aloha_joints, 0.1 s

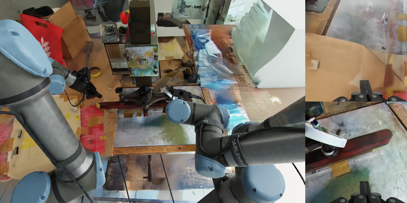R joints -14 -75 -146 -50 56 96, 344 -145 95, 56 -17 -81, -33 -94 -2, 0. L joints -67 -106 -122 -50 58 101, 519 272 46, 9 -56 -82, -97 -22 5, 1. Camera -116 -13 764, 63 -2 -78, -4 -100 -1
[-1.161, -1.854, -2.123, -0.878, 1.014, 1.771, 0.01, -0.240, -1.316, -2.548, -0.871, 0.970, 1.672, 0.00]

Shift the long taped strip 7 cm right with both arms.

[-1.205, -1.951, -2.007, -1.136, 0.944, 2.164, 0.00, -0.157, -1.514, -2.605, -0.682, 0.820, 1.773, 0.00]
